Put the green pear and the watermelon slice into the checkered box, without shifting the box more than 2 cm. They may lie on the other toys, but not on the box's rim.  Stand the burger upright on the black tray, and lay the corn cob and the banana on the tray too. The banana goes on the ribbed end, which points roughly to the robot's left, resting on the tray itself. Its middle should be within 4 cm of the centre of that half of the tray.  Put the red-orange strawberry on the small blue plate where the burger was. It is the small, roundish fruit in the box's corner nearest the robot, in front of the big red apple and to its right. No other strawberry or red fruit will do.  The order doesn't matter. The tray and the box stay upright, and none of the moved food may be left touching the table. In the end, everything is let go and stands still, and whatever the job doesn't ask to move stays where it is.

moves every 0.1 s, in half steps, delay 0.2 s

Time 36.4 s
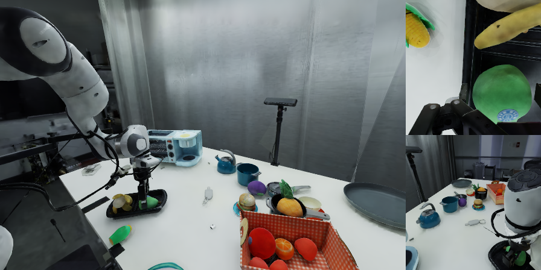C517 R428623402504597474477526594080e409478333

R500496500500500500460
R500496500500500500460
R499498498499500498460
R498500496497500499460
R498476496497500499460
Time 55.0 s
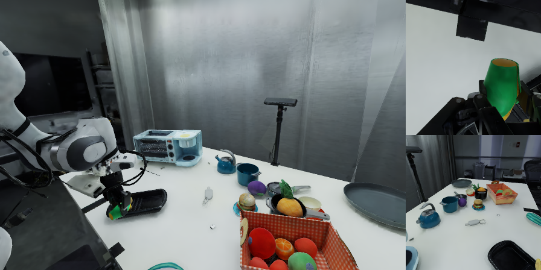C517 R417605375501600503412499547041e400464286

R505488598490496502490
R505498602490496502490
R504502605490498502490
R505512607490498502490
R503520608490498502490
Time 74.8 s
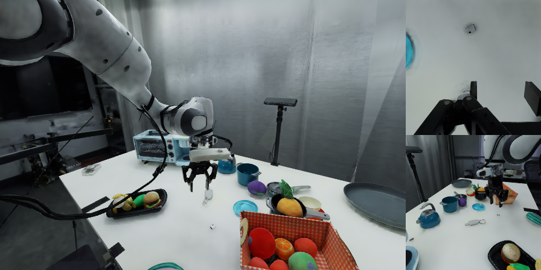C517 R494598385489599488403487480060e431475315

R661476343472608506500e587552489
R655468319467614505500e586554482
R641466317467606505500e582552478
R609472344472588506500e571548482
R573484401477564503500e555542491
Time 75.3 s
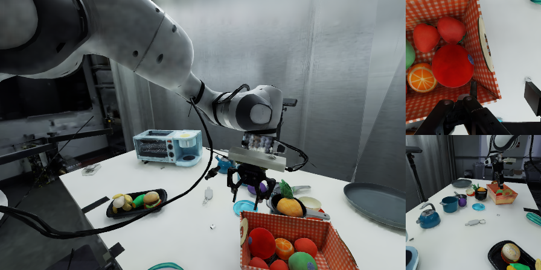C517 R527590350475596484414486548060e445481310

R541498458486538502500e537532504
R521506498489520500500
R509508511492512501500
R507508510492510501500
R508508508494508501500
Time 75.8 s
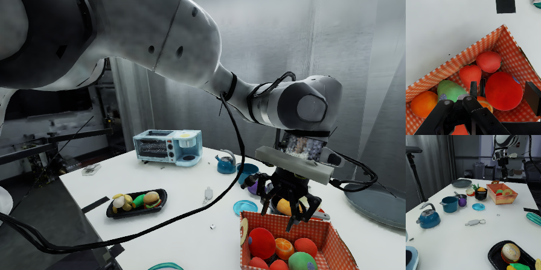C517 R538586333469594485432489573060e452485306

R507508506493508499500
R506508504494506501500
R504504500496504500500
R506502498
R503500497
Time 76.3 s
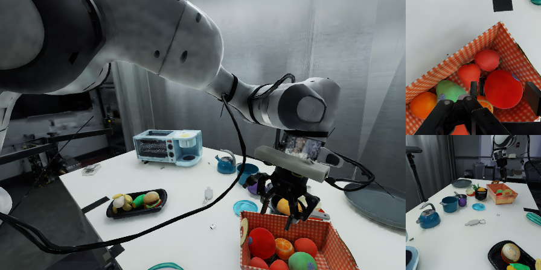C517 R538587334468593484435490575060e453486307

R500498496
R498498496
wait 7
R489518494
R481538491
R473562488
R472578486
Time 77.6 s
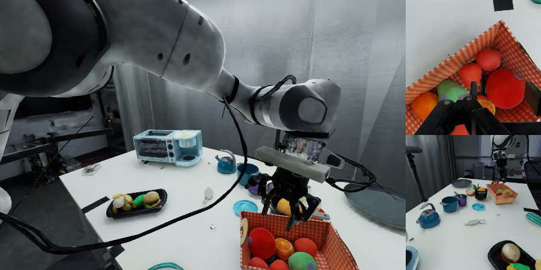C517 R539588334467593484436491576060e453487308

R473586483
R473588483
R474588481
R477584482
R485564487
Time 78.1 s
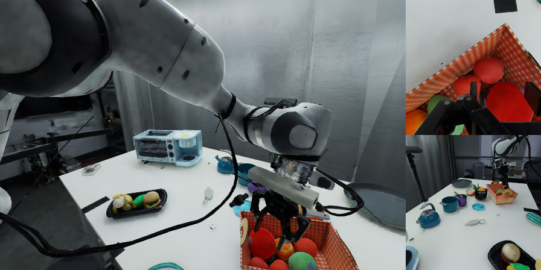C517 R533601332466592483436490576060e453487308

R491554489
R496548491499498494500
R496544491499498494500
R498542490
R499540492
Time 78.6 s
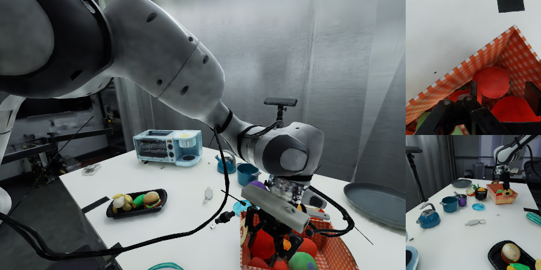C517 R529611330466592483435490576060e454488308

R501536493
R502532495
R501532493
R499534494
R495536493
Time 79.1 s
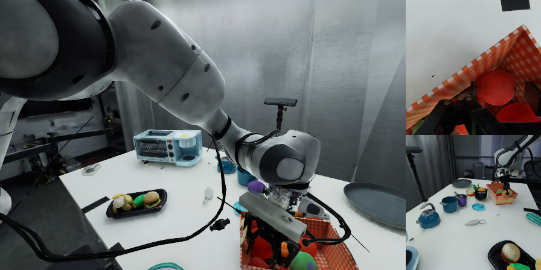C517 R528615329466593483435490576060e455488308

R496532495
R496530495
R497526497
R498524496
R498522496
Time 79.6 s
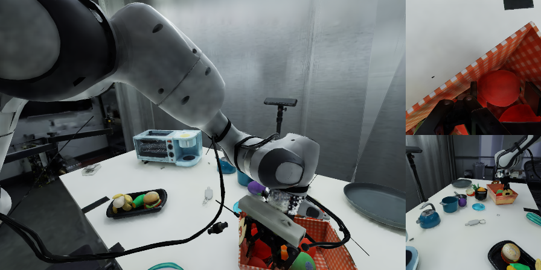C517 R527617328467593483435491575060e455488308

R498522496
R498520496
R497516497
R495512498
R495510498
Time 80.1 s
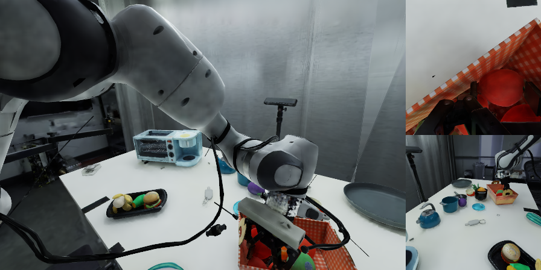C517 R528618328468593483435492575060e455488308

R495510498
R495510498
R495510498
R493510499
R493510499
R493510499
R493510499
R493510499
R493510499
R493508499501500502460
R493508499501500502460
R495508498501500502460
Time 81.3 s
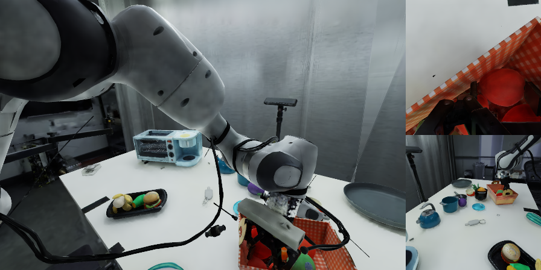C517 R528619328469594483435492575059e455488308

R501502502501500502460
R501500502501500502460
R501498502501500502460
R509478505
R517456508
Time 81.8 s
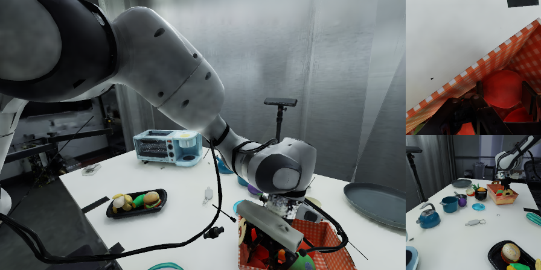C517 R527620328468593483435492575047e455489308

R525430513
R533406516
R539386520
R539374520
R535374520
R532378519
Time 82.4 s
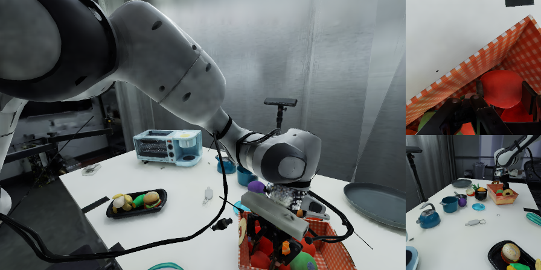C517 R530613329468593483435492575047e455488308

R522406515
R514430511
R506450508
R502458506
R502460506
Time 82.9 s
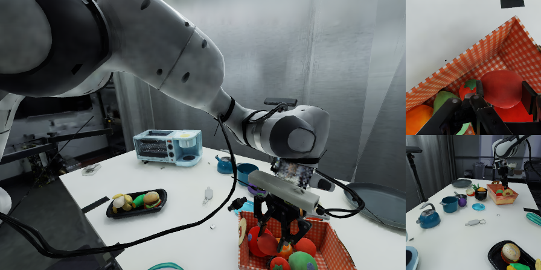C517 R535602331469593483435492575047e453487308

R502460506
R502464506
R500472504
R497484503
R496494502
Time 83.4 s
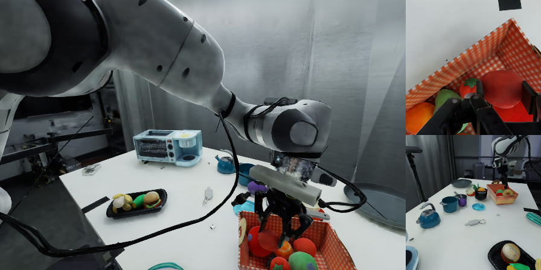C517 R536598332468593482435492576047e453487308

hold
R498504501
R498504501
R498504501
R498504501
R498504501
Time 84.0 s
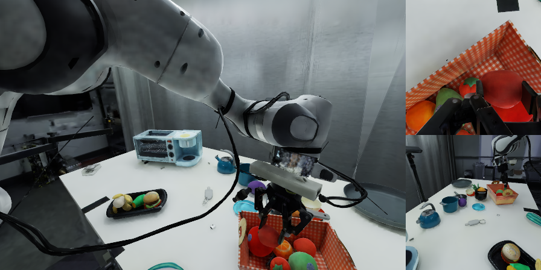C517 R536596332468593482435492575047e453486308

R497504499
R498504501
hold
hold
hold
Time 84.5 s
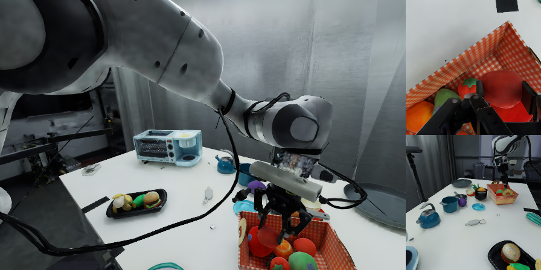C517 R535596332467593483435491575047e453486307

hold
R508480509501504497490
R516460517501506497490
R516454543499516498490
R513454566497524499490
R507468586497532499490
R505484596496534500490
R504500601494536501490
R504510599494536502490
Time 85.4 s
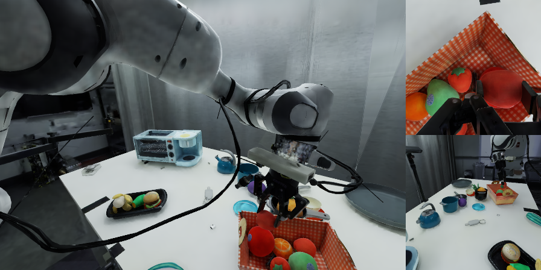C517 R536590341467594489442489581047e453487309

R505514598494536502490
R505516598494536502490
R505514598494536502490
R505514598492536501490
R505514596492536501490
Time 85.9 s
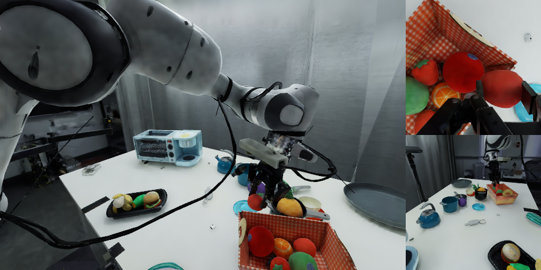C517 R535591359465594496460489591047e455491313

R503516597492538501490
R505522596494538502490
R505530596494538502490
R509544590496536500490
R511556587495536498490
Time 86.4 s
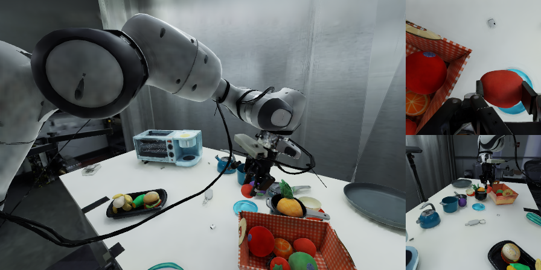C517 R533593376464593503479489597047e457496319

R513574575495536498490
R514584563495538498490
R515592544497532497490
R516594528497526497490
R513580516497518497490
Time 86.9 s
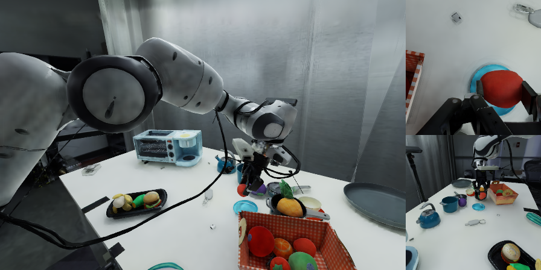C517 R532603389463593509498490599047e459502323

R511566510497512497490
R508552509497510497490
R508546508496508495490
R508532508496508495490
R508522508497506497490
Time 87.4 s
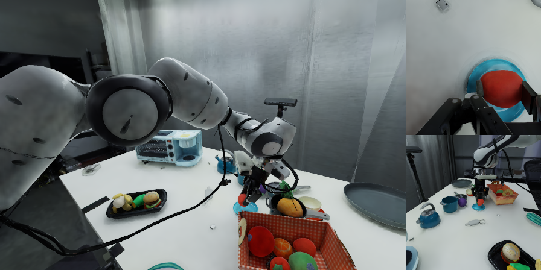C517 R533616391464593511505490599047e462507325

R505514507497506497519
R506510508497506497519
R506508508497506497519
R506508508497506497512
R513490505497504497500
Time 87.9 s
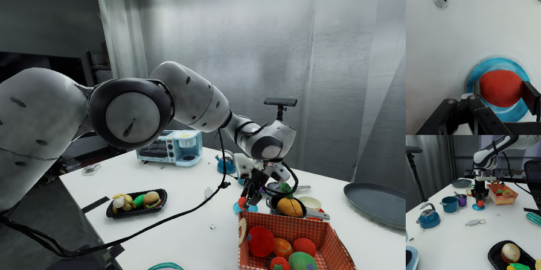C517 R533618391464593511506490599058e463508326

R520470500
R526448495
R530430489
R526420484
R524412481
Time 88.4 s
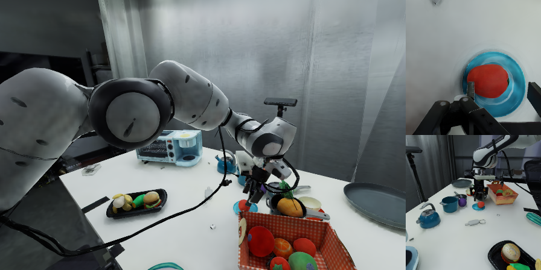C517 R536615392466593513508490599066e462508326

R521416478494500502510
R520420476495500504510
R512444477495498504508
R504464479495498504500
R498482481494498502500
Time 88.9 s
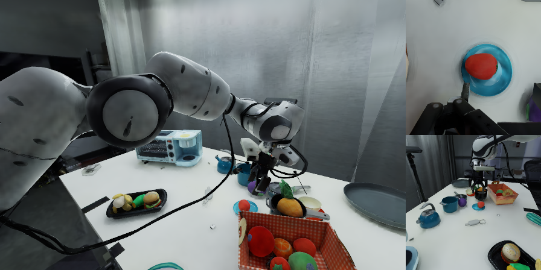C517 R541602392467593513508489599077e463508325

R497490482494498502500
R495492483494498502500
R495492483494498502500
R497492484494498502500
R501492487
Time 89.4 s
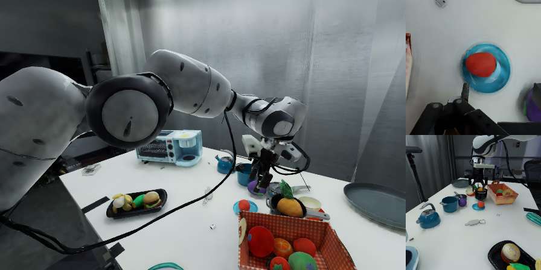C517 R541599391466593513508489599076e463508324

R500494491
R502496495
hold
hold
hold
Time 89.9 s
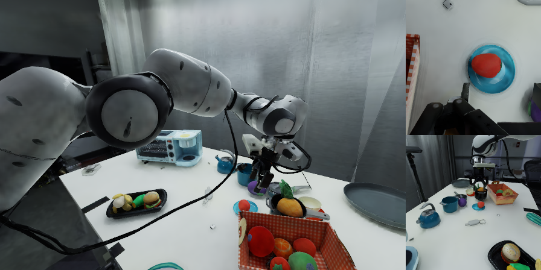C517 R541598389466593511507492599076e463508324

hold
R498500501e497496499
R495500498e495490498
R491498493499500498500e489478496
R484496487498500494500e481462491
R476496480497500493500e470444487
R467494473498502490500e457426482
R455492467497502488500e447412477
R442494457496500486500e433400472
R430494450495498485500e422392466
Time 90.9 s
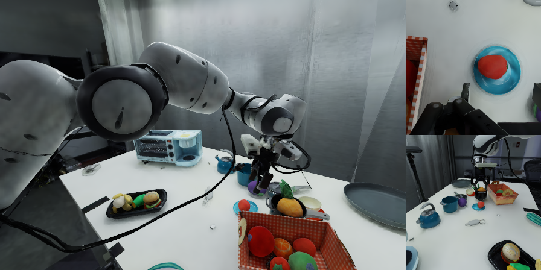C517 R540598386467594509507493600076e461503323

R417496440495498483500e411386460
R404498430496498480500e399384454
R391502421496496480500e390384447
R379504411496496480500e380388441
R369508404498494479500e374394435
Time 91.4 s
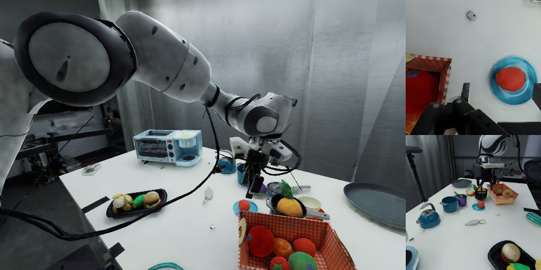C517 R530597378474596505506497600076e451489318

R362512398498492479500e369402428
R356516395499492478500e363412426
R351518392499490478500e362422423
R349522393501490478500e360432419
R349524393502488480500e362444418
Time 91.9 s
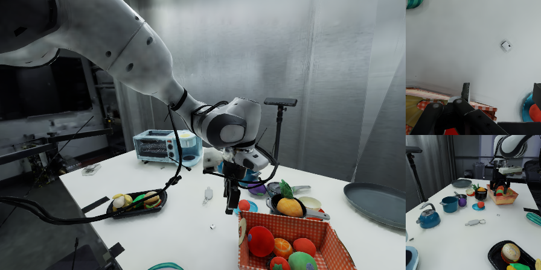C517 R510600363482598500503500600076e433474309

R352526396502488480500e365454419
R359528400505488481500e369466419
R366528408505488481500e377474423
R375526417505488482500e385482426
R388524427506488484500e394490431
